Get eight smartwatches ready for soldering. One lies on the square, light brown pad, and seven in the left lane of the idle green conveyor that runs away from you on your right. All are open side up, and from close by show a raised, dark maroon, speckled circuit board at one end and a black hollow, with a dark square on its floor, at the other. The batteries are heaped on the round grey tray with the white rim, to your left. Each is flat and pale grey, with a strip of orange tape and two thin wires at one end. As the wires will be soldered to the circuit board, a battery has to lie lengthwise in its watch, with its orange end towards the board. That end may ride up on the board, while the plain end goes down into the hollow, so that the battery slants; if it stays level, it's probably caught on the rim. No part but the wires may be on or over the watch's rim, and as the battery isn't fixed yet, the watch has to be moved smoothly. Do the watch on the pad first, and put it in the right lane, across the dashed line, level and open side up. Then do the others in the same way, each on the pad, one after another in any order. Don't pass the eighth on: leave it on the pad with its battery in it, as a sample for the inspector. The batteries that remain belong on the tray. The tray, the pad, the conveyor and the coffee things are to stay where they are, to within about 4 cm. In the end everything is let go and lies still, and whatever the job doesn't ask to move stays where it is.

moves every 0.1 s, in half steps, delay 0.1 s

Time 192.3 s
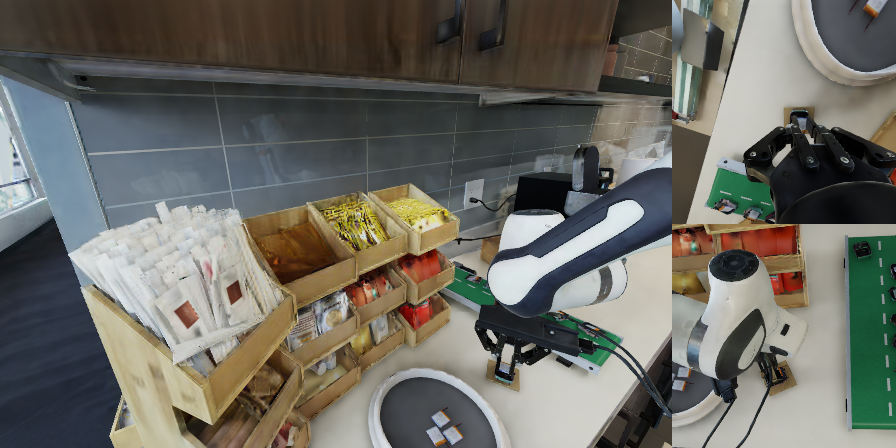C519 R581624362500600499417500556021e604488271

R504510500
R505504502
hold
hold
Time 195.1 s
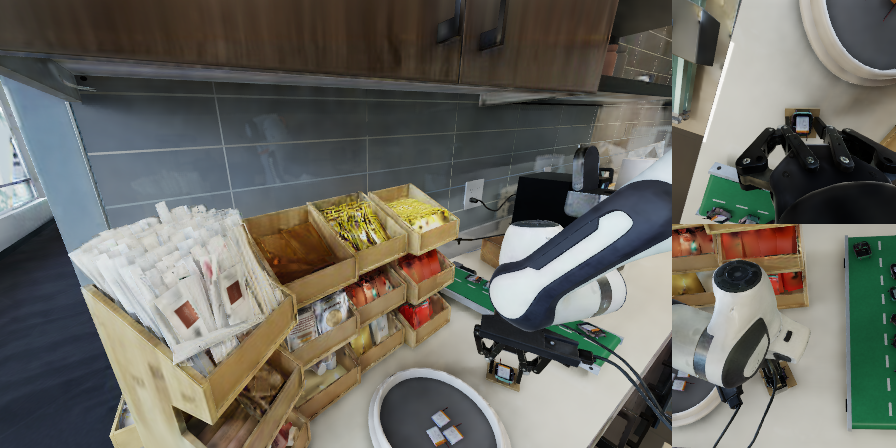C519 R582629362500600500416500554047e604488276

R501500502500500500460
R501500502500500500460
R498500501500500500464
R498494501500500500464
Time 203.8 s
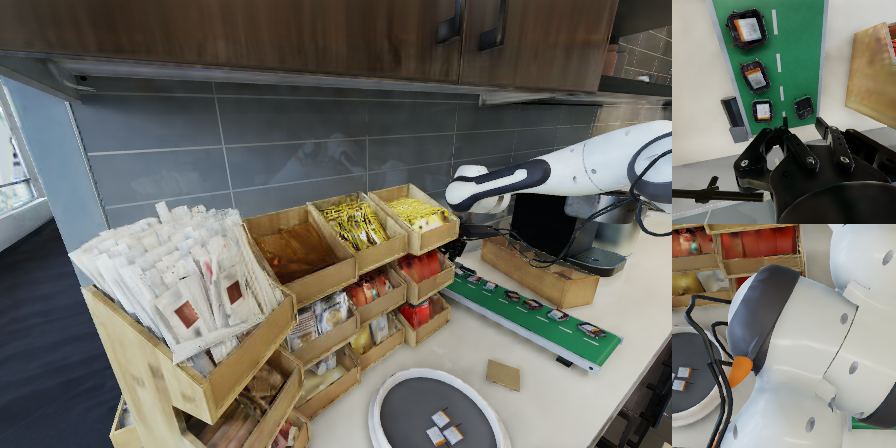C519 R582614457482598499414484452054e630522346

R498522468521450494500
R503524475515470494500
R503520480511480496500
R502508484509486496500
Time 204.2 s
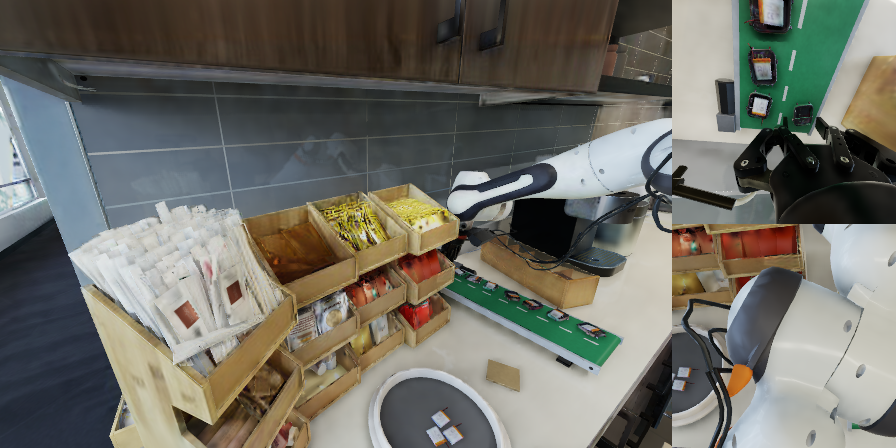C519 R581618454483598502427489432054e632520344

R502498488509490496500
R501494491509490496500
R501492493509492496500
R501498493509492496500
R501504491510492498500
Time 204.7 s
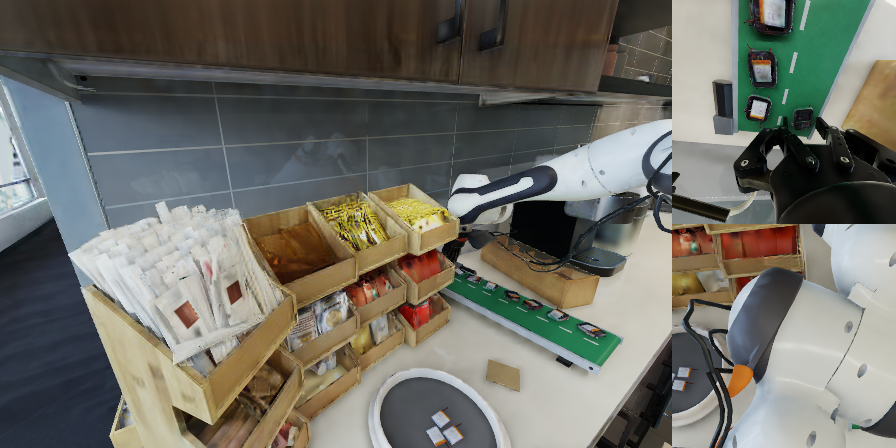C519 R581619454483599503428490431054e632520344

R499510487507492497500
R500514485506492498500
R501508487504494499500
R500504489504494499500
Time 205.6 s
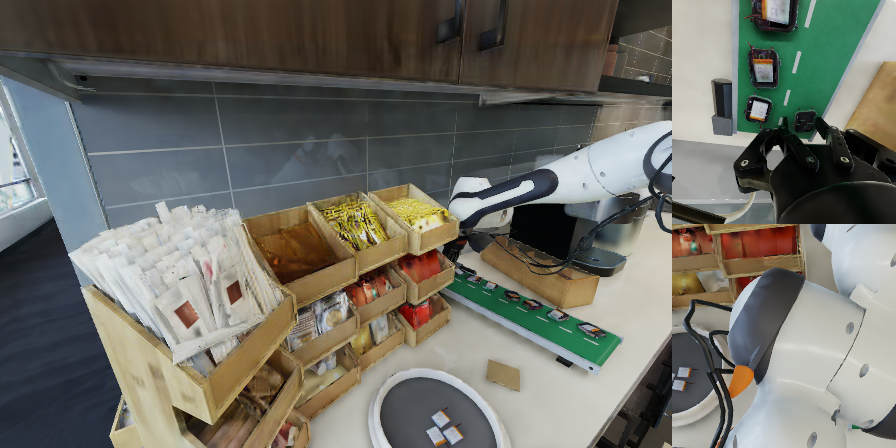C519 R581621454483599505429491430054e632520344

R501498491
R501498491
R501498493
hold
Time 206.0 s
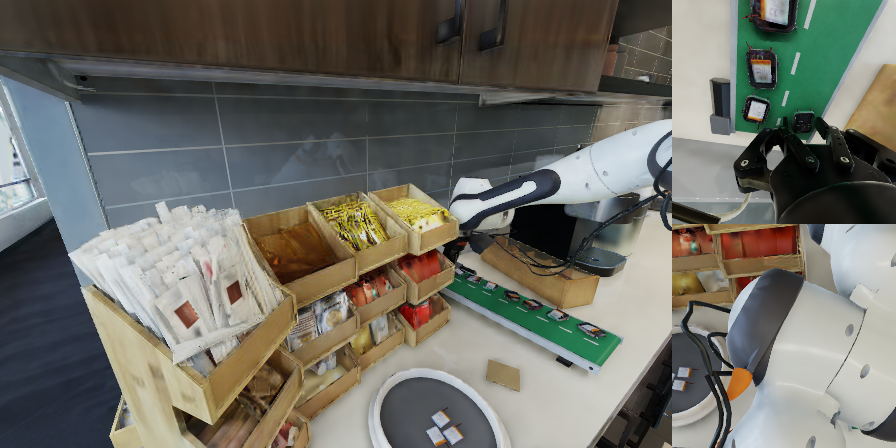C519 R581621453484599506430493429054e633519343

hold
R501498504
R500498504
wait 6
R499500503500500500460
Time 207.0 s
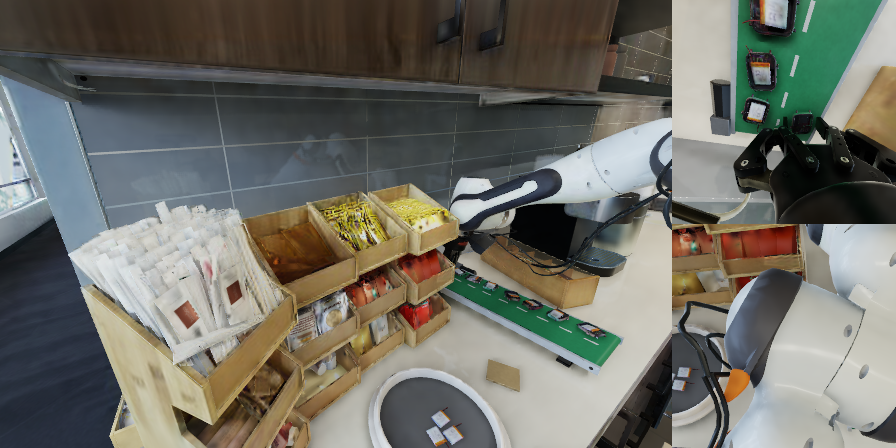C519 R581621452484599506430493428054e633518343

R499500503500500500460
R499500503500500500460
R499502503500500500460
R498492501500500500464
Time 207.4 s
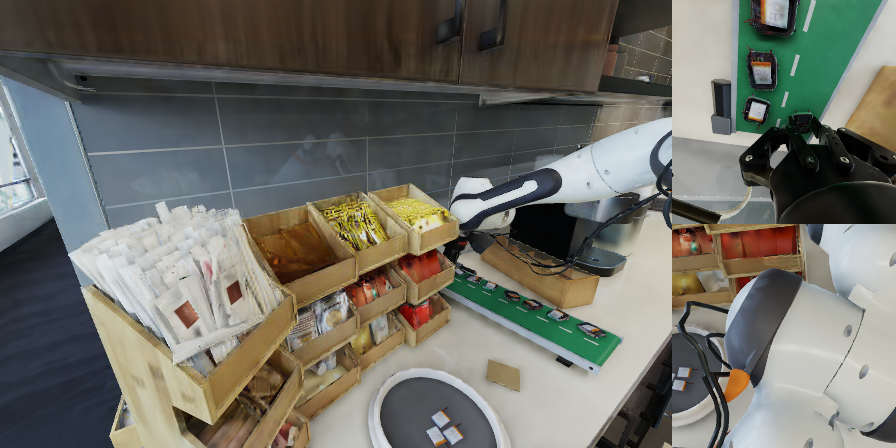C519 R581621453484599506430493428036e633518343

R498482501500500500464
R500460500500500500464
R501444497
R516450474496512500490
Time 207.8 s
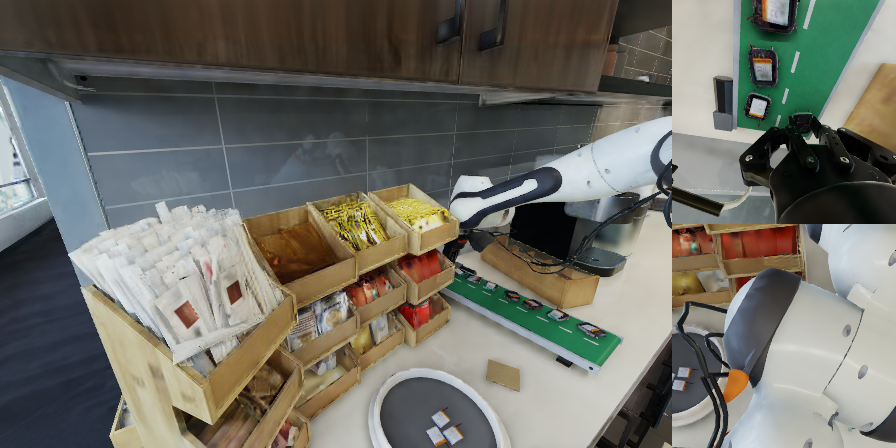C519 R581619454484598507431494428036e633517342

R529464448493524499490
R552482393488554496490
R570494345485578495490
R576498312486598493490
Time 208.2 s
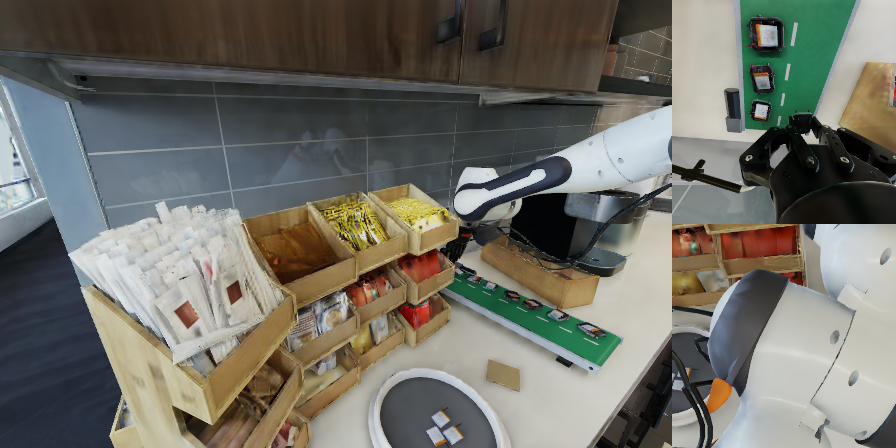C519 R584613449485599507421493439036e633511336

R578498290489608489490
R568496283493614488490
R561496280494618485490
R546494286499618486490
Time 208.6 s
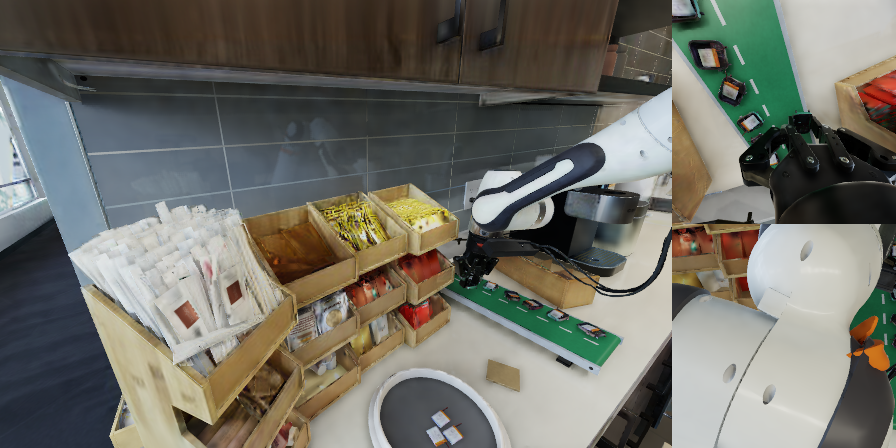C519 R592614425490599506401490487036e627497318

R534492295502620484490
R516492304507620484490
R505490313509620484490
R484490321513620484490
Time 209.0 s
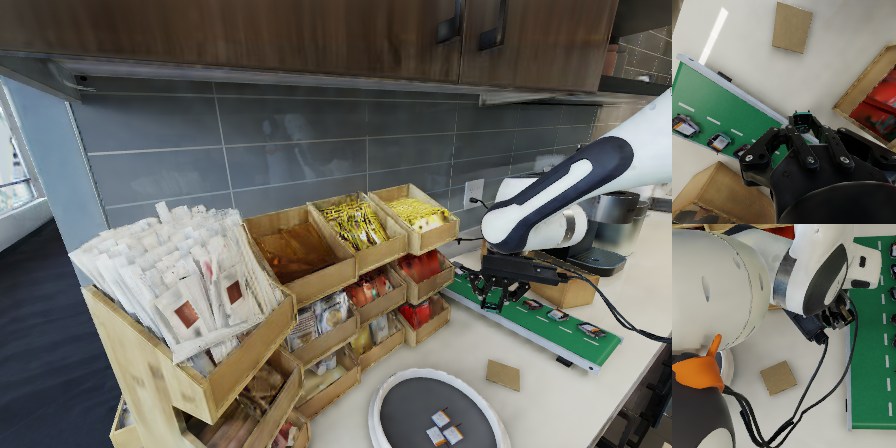C519 R592614397497600506410495544036e611488293

R470488329516618485490
R463494349516608485490e407552294
R462500367514596488490e427560318
R478524408512568491490
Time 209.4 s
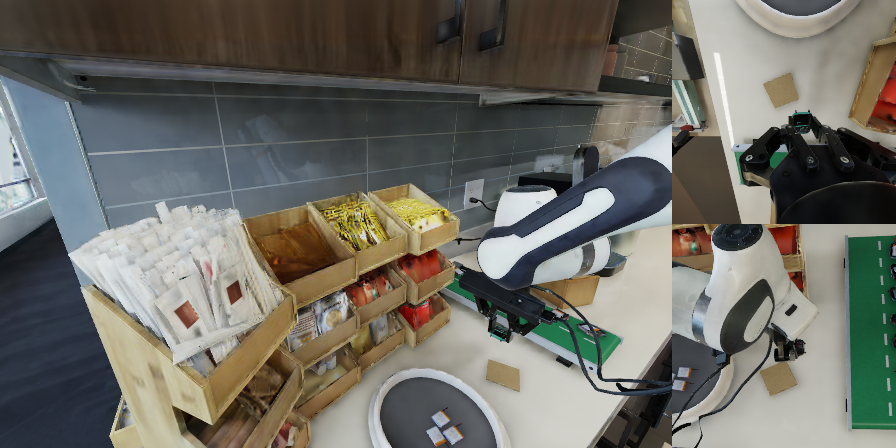C519 R584614374507599509447496585036e596491267

R491548441509546494490
R504566468503526497490
R506574487501516502490
R504562499500510504490
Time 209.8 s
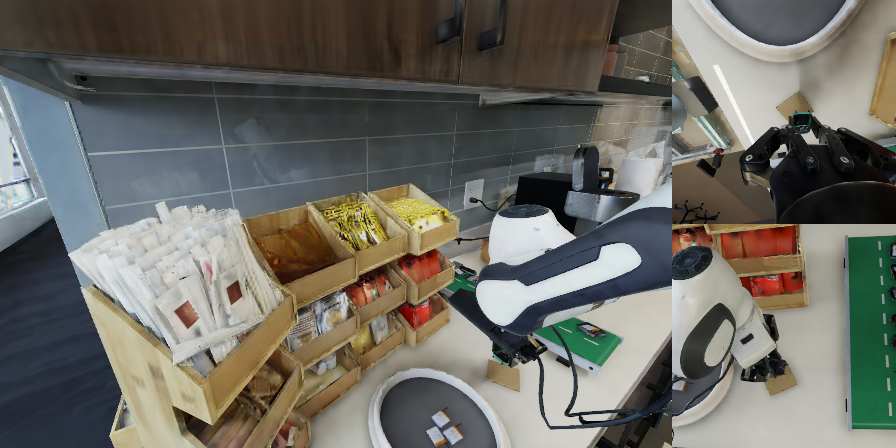C519 R582620364515598512466493594036e591495256

R496550501498508505490
R492534501496506506490
R489524500498506505490
R489516500498504505490
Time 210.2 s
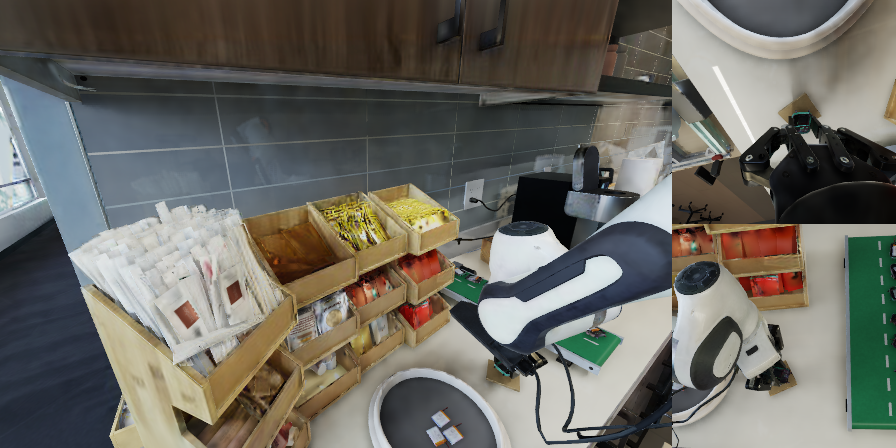C519 R583626364515598512469493595036e590494262

R489514500
R492510501
R492508501
R494508500
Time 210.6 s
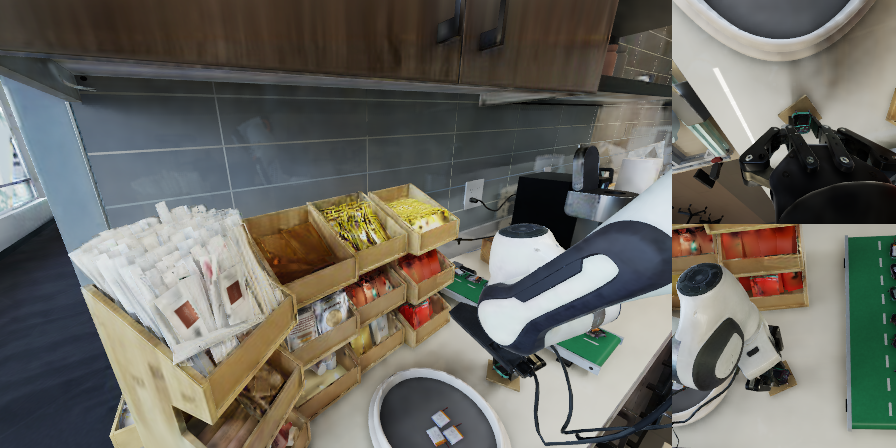C519 R583627364514598511469493595036e590493264

R492506501
R494506500
R494504502
R494500502
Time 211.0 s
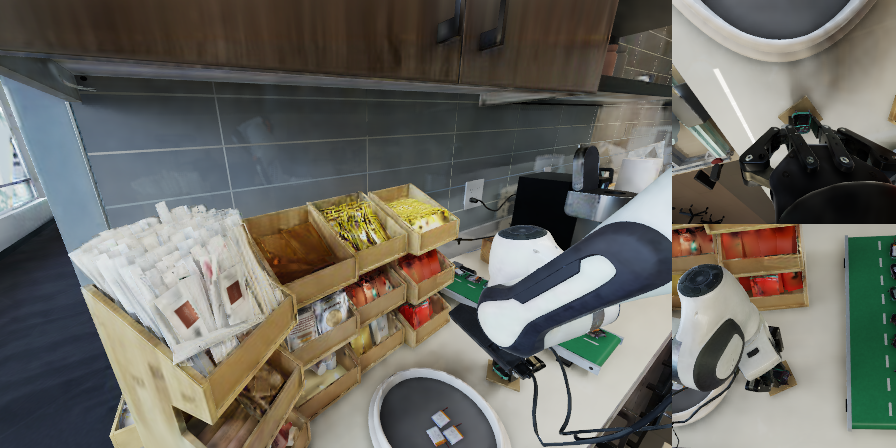C519 R583628364514598511470494595036e590493265

R494498502
R494498502
R496498501
hold
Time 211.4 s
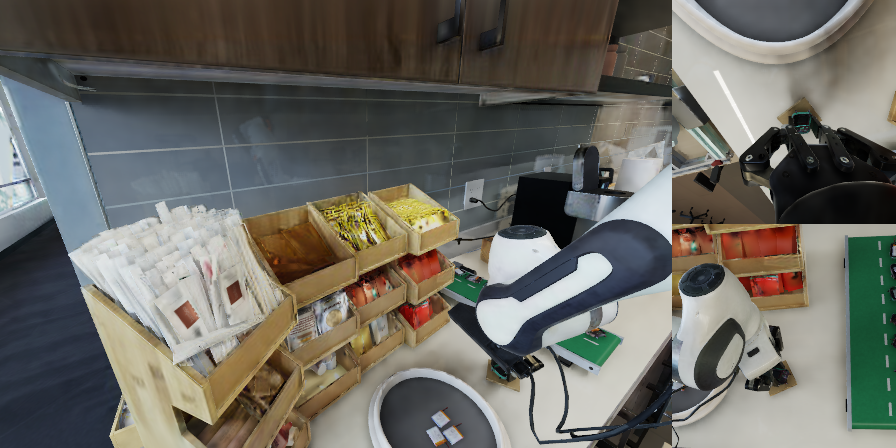C519 R582628364513599511471493595036e590493265

hold
hold
R501500497500500500518
R501500497500500500518
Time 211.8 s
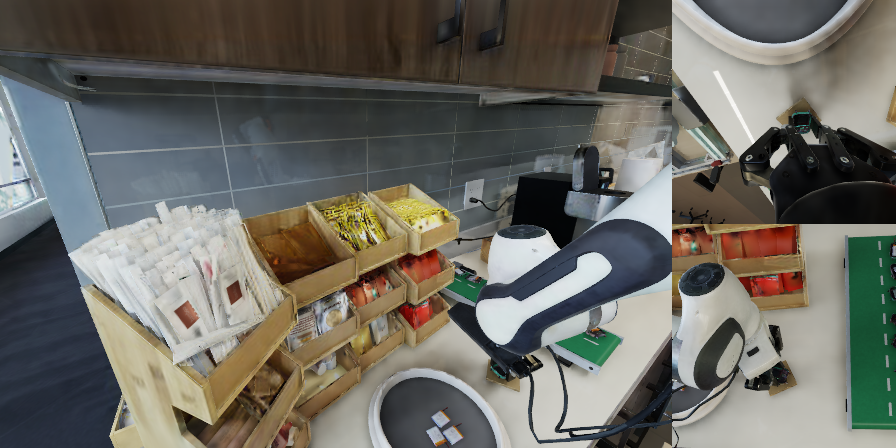C519 R582628364513599511471493595036e590493265

R501488497499500498518
R502474499499500498512
R498442494
R494410491
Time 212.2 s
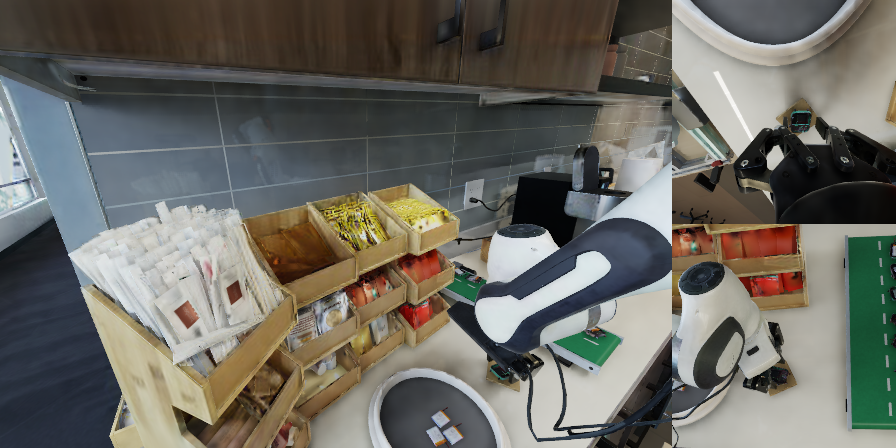C519 R582627364512599510471493596054e590493264

R456416466498496501500
R423432442497494503500
R385458410496492506485
R362474391494494507485
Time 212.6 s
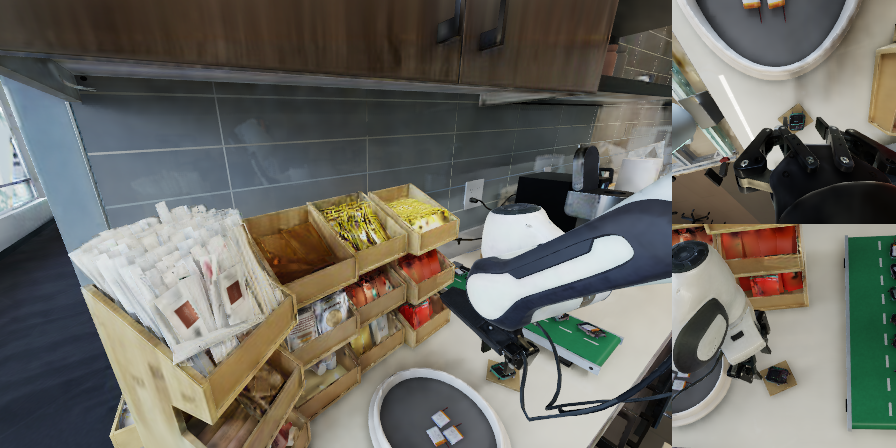C519 R573618360510599508470495595053e591495254

R349484381492496507487
R344488379490496508500
R351490387490498508500
R360492397491498510500
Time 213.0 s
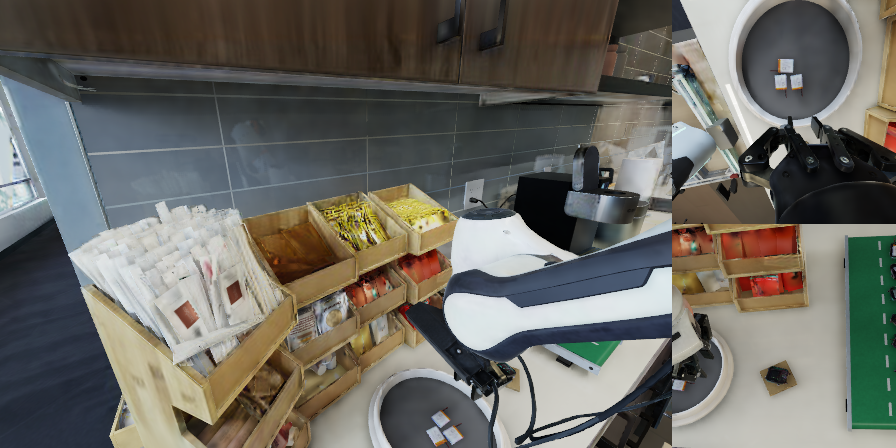C519 R549617343504600504467497594039e595498246

R397492425492500507500
R432494448491500506500
R467496472493502503500
R486498486494504500500
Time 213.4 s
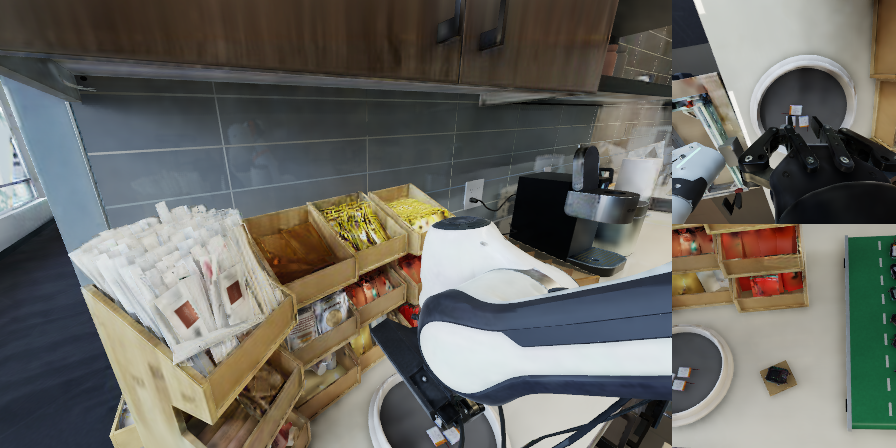C519 R533616332501600503465498594039e596498243

R496498491494504500500
R499498492
R500498494
R500496496
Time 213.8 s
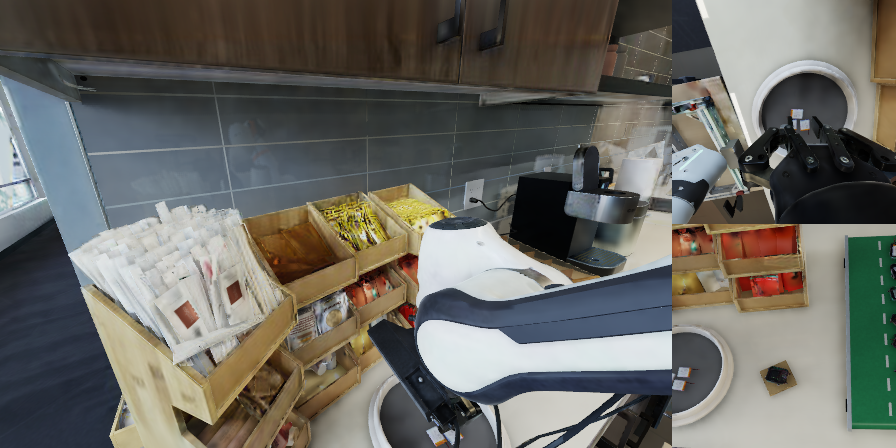C519 R532616331500600501465499594039e596498244

R499496498
R500496500
R503496501
R503498501
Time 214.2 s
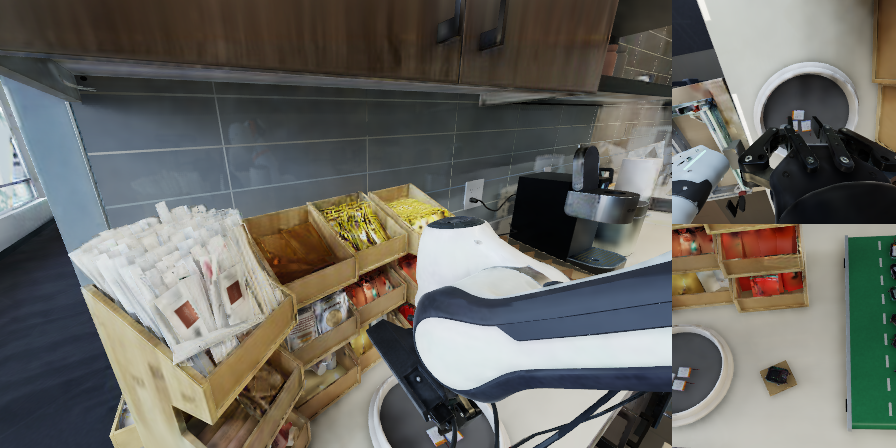C519 R532616331500600500466500594039e596498245

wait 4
R503504501501498502500
R503508501499498507500
R503524501499498507500
R503542501499498507500
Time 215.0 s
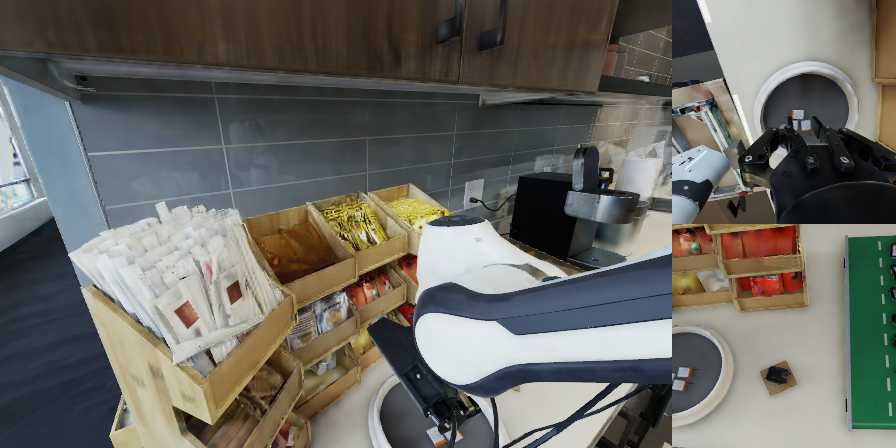C519 R532616331500600499467501594039e596497246

R503556501500498506500
R501566502
R501556502
R499542503
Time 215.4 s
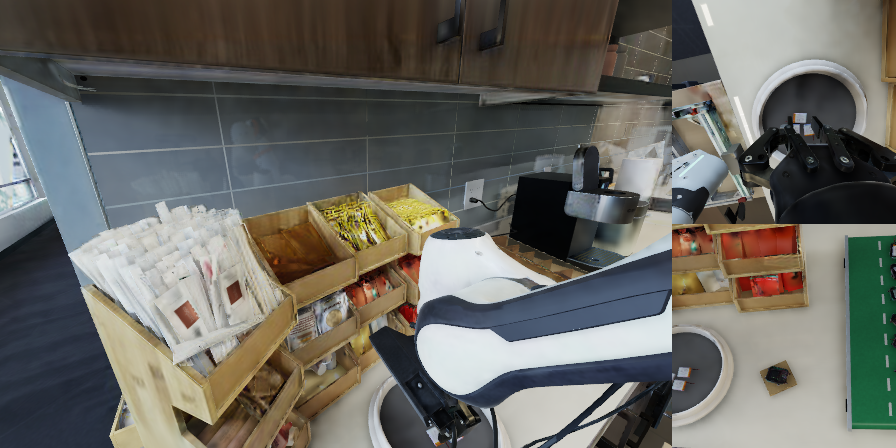C519 R532622330498600497467502595039e595495250

R499526503
R500518504503498503500
R500514504505498502500
R500512506505498502500
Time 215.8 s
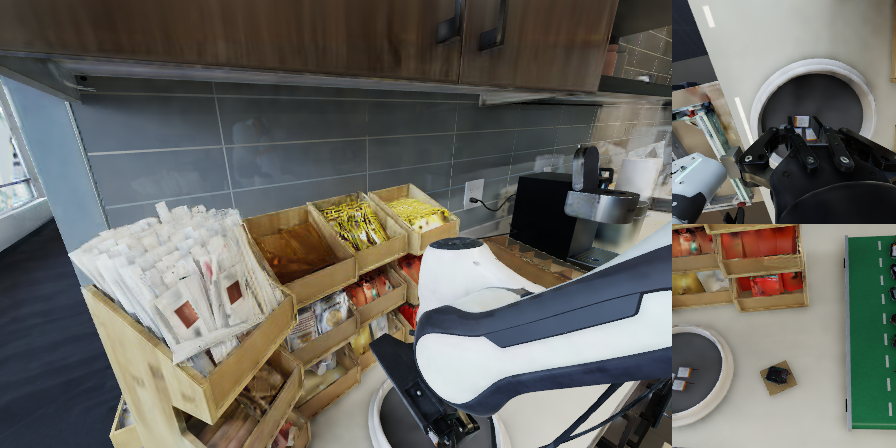C519 R532624330498600496468503595039e594495253

R500514506506498504500
R500516506506498504500
R501518504
R503520503
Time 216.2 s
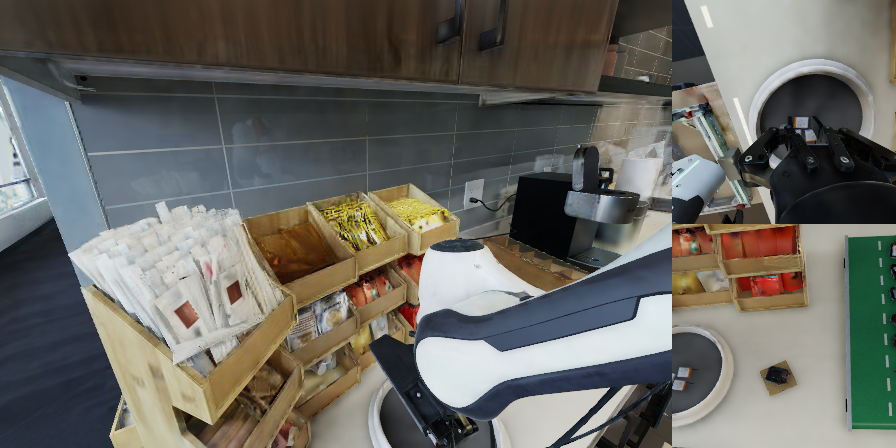C519 R532625330497600497468502595039e594495254

R503516503
R503514503
R503510503
R503510503
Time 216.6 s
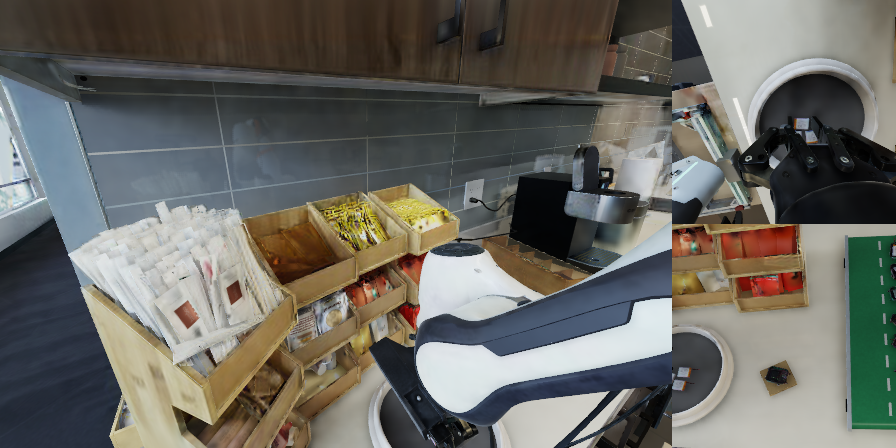C519 R532626331497600497468502595039e594494254

R503508503
R503508503
R503508503503498501461
R503506501502498499461
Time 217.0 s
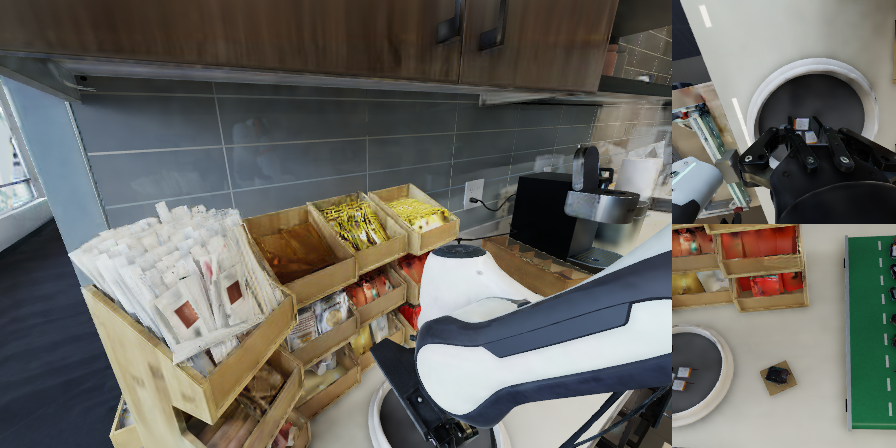C519 R532627331497600498467501594038e593494255

R503502501502498499463
R500500500500500500473
R500492500500500500474
R500482500500500500474
R503452501501500497490
R503424501502500495490
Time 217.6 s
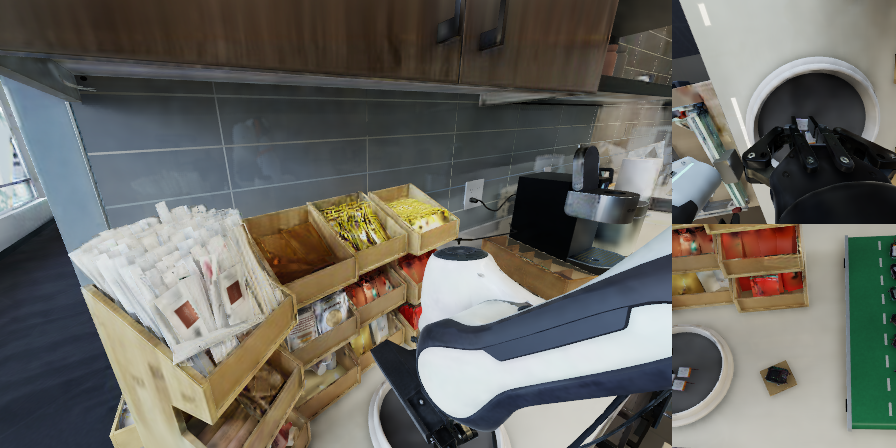C519 R532627331496600498466500594026e594495254

R501420497503500492490
R500426496505498491490
R505448496504498490490
R509464494503500490490
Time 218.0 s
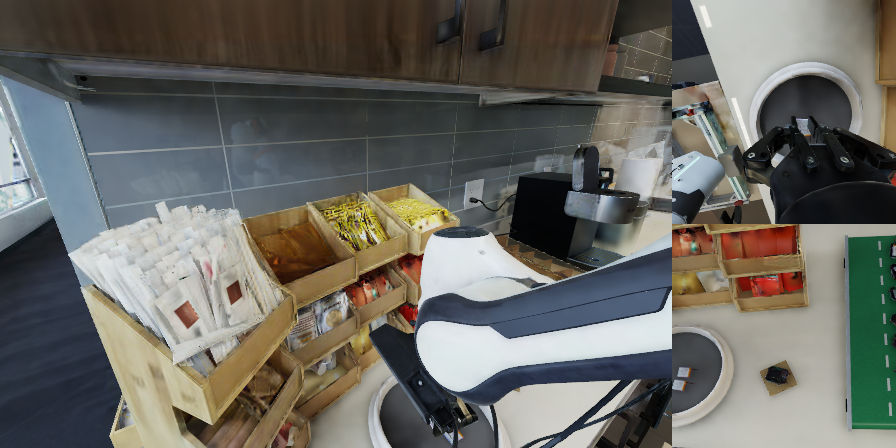C519 R531619331496600499466500594026e595496249

R509476496501502491490
R509480496500502494490
R507480497500502494490
R507480495500502494490
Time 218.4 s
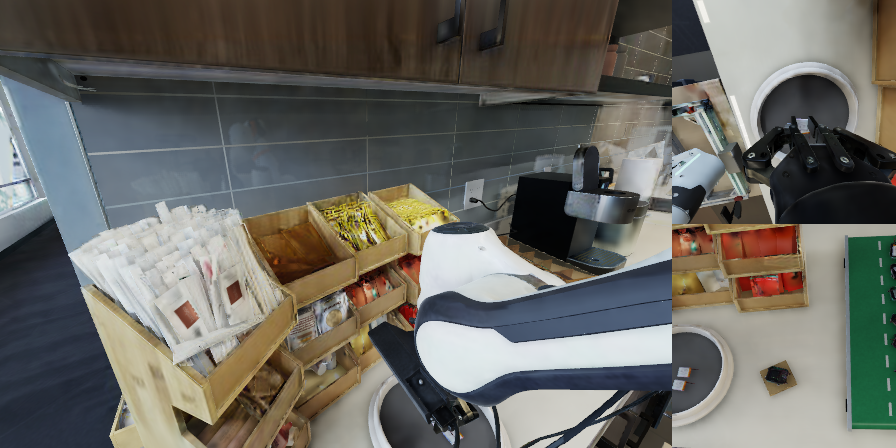C519 R532618331498600500465499594026e596497246

R502482495
R500488496
R501494497
hold
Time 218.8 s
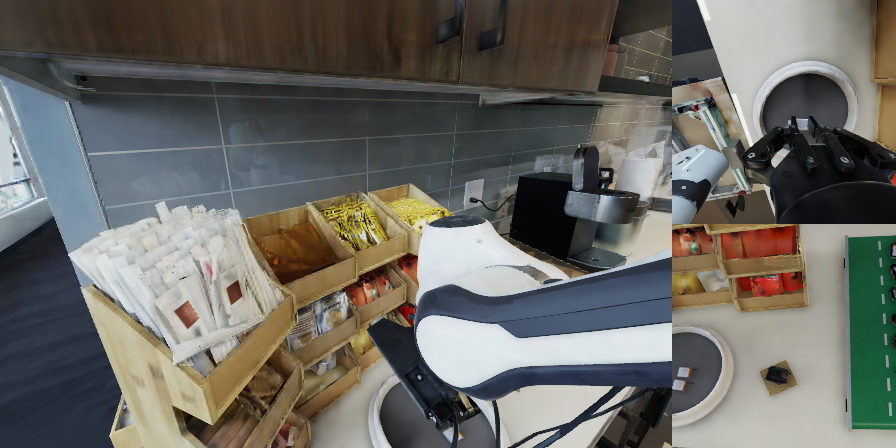C519 R532616331500600500466500594026e596497245

hold
hold
hold
R509502507498492501490
R519502514498484501490
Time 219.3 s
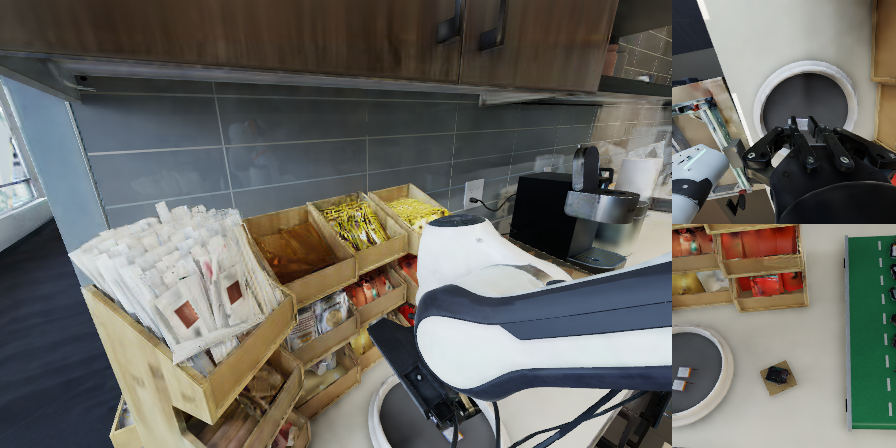C519 R532615331500600500466500594026e597498244

R558504542498448501490
R595506565498416501490
R630512588496386501490
R646516601495368504490
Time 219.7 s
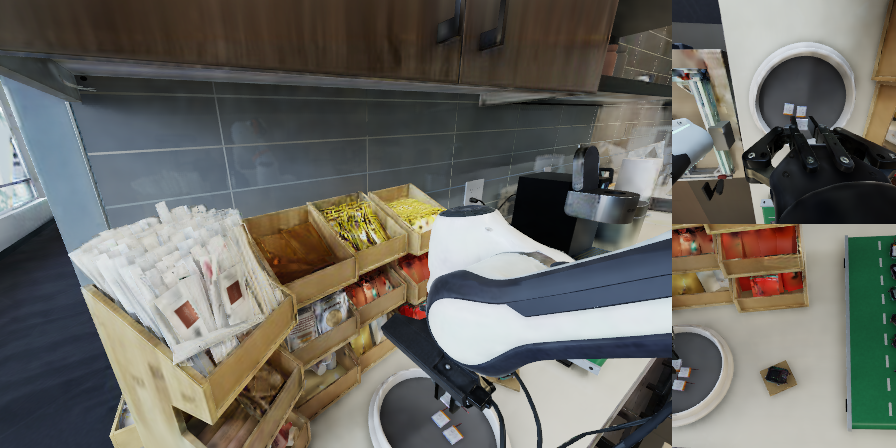C519 R541613338502600501443500582026e598496246

R653522609495356504490
R657524614495348504490e543456608
R654530611497346503490e542460615
R652534611497346503490e541464619
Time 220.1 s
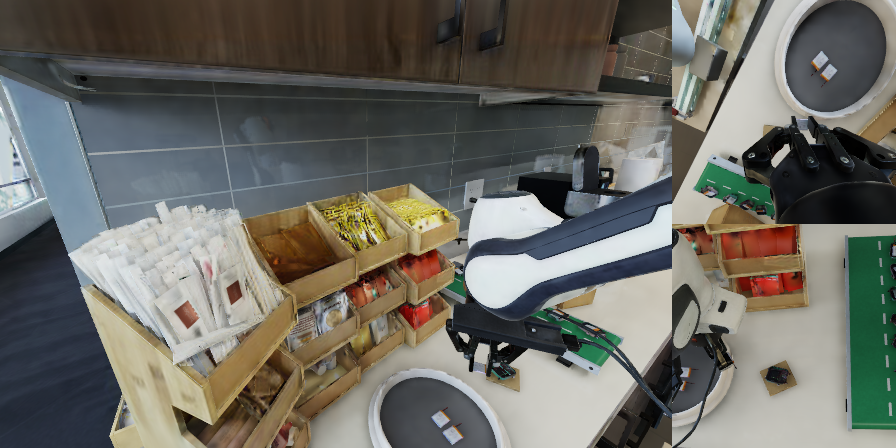C519 R563613353502600500406502535026e603491255

R617536589497376503490e533474603
R584534565499406503490e525480585
R546530540499442503490
R513522521501468502490
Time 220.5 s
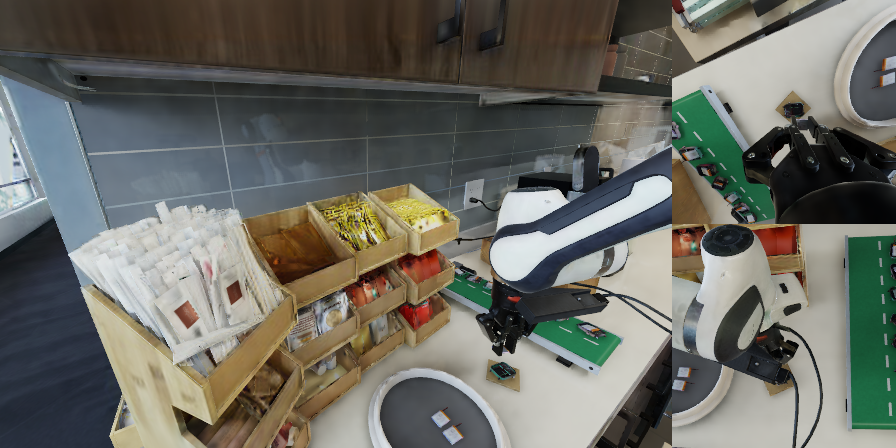C519 R581615365501600499402501481026e607488266

R496516512503482501490
R491510510503488503490
R491510510503490503490
R491510510503492503490
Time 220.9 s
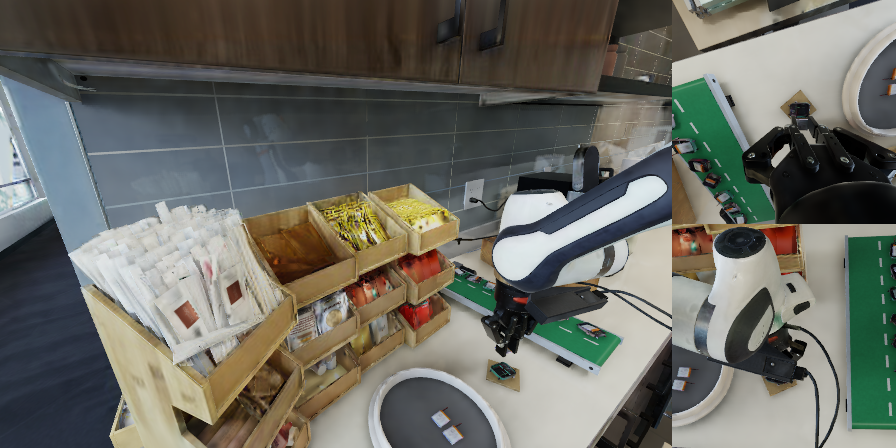C519 R583616366501600499404501473026e608487269

R492510507503494501490
R495510504
R496506501
R497504499
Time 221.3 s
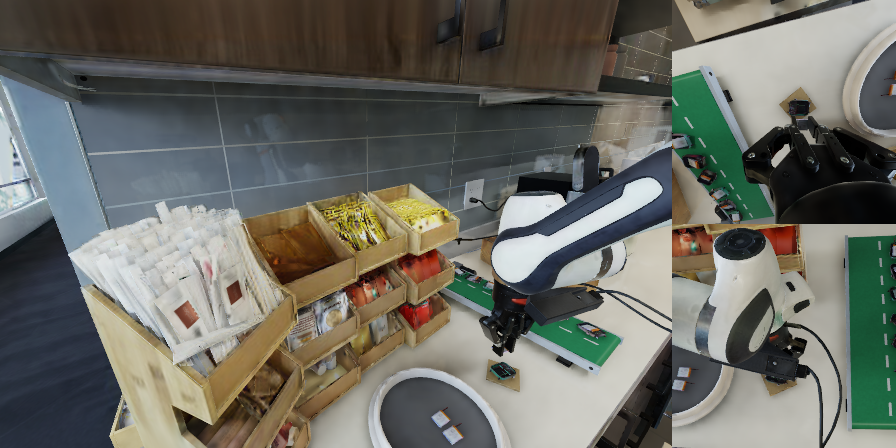C519 R582617367500600500405500470026e608487270

hold
hold
hold
hold
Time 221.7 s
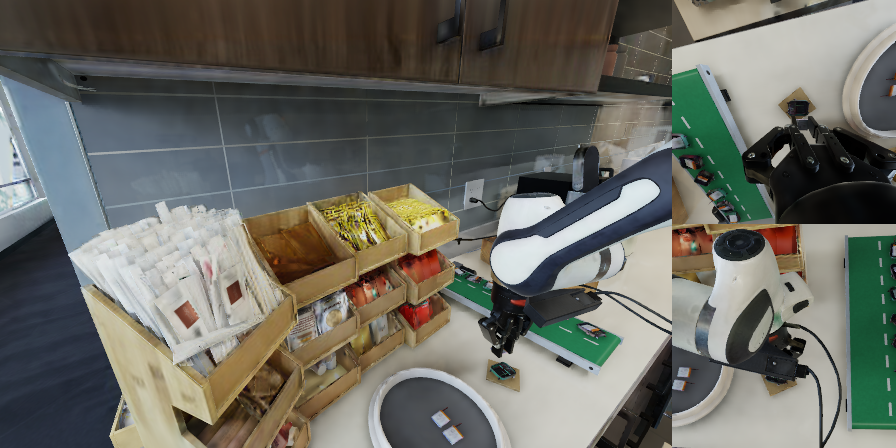C519 R581618367500600500405500470026e608487271

R503498501
R503498501
R503498501
R503498501
R503498501
R506500489
R508504477500498500490
R510518472
R510530466500496500490
R506540472
R502544478
R499538486
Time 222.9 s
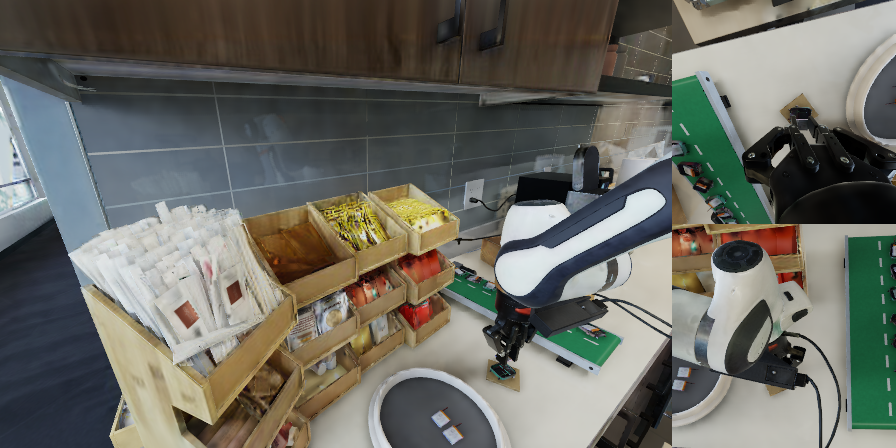C519 R583621364501600500405501469026e608487271

R496532491
R495522493
R496516495
R496512495
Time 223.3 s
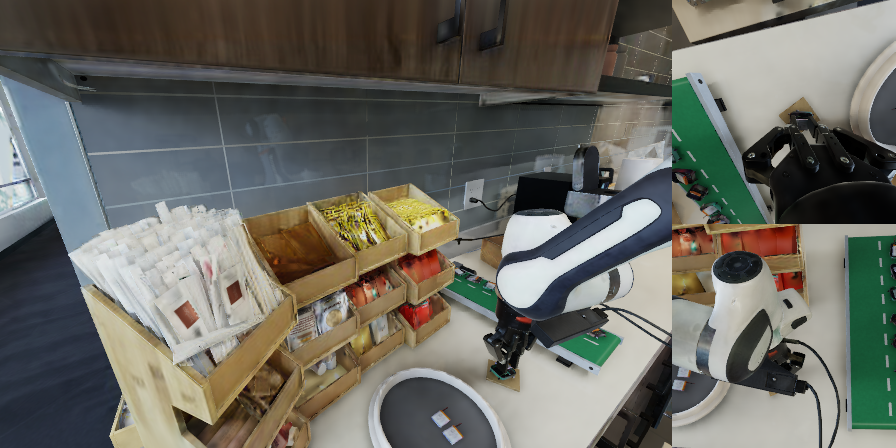C519 R583624363501600500405501468026e608487273

R498510494
R498508494
R498508494
R499508496
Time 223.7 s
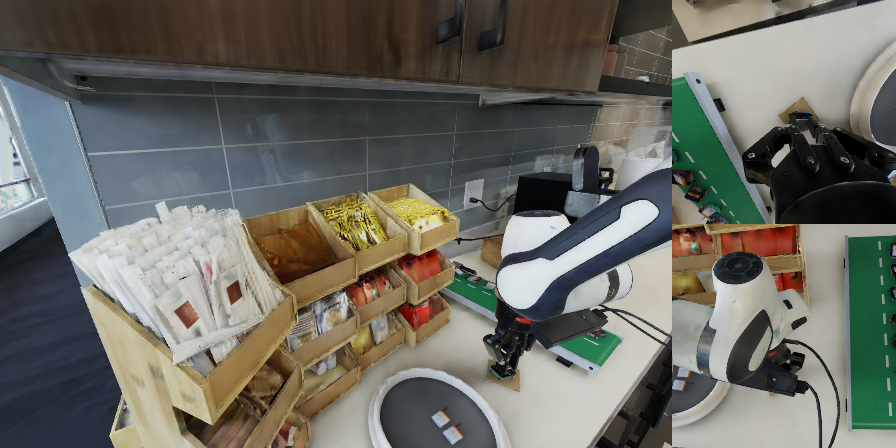C519 R583625363501600500405501468026e608487274

R499506496
R499504496
hold
hold
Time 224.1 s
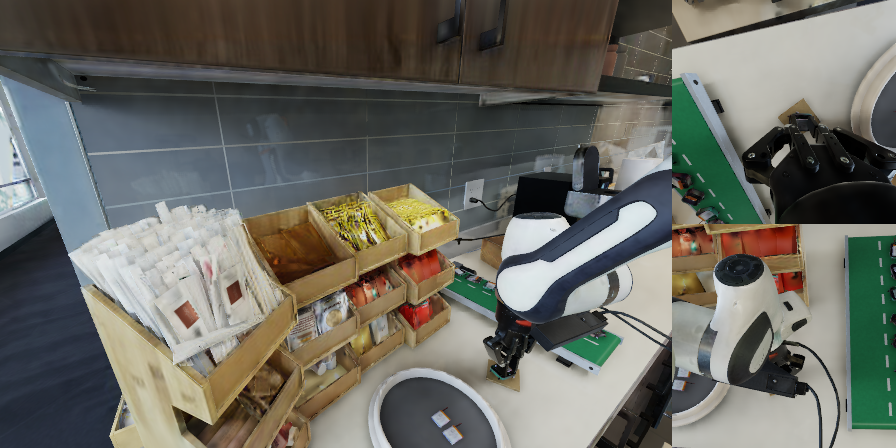C519 R583626363501600500405501468026e608487274

hold
hold
R500498500500500500522
R500498500500500500522
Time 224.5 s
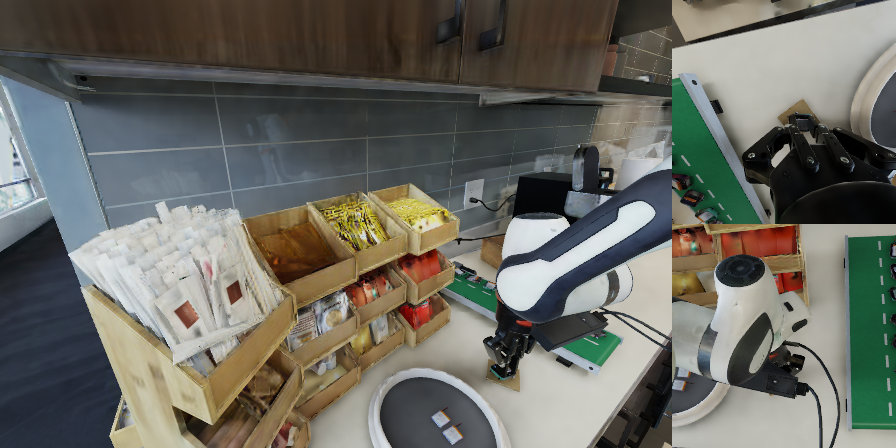C519 R583626363500600500405500468026e608487274

R500498500500500500522
R500498500500500500515
R500498500500500500505
hold
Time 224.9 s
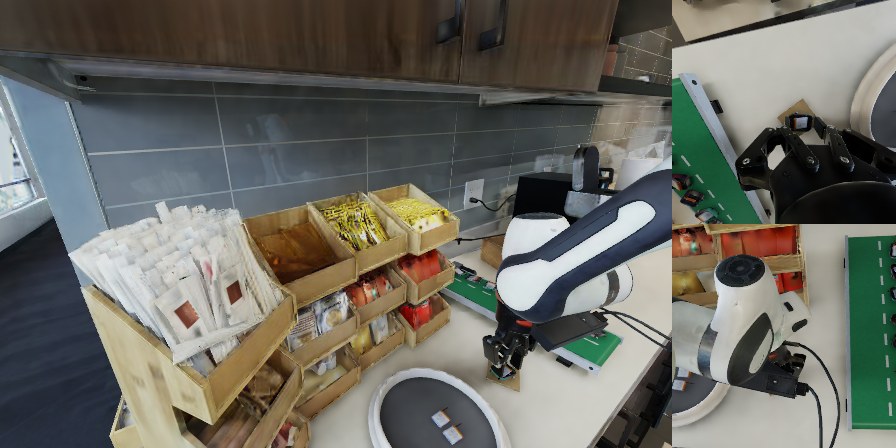C519 R583626363500600500405500468048e608487274

hold
hold
R500492500500500500512
R500488500500500500512
R500460500500500500510
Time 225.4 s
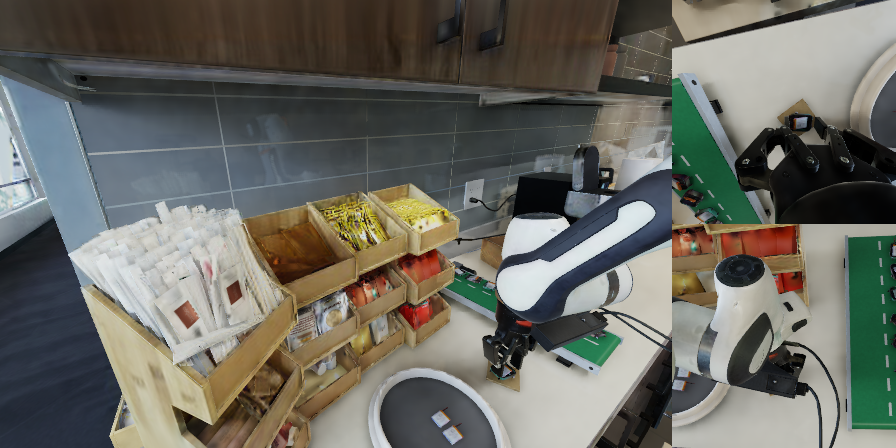C519 R583626363500600500405500468054e608487274

R500436500
R502404499
R502382499
R503378497
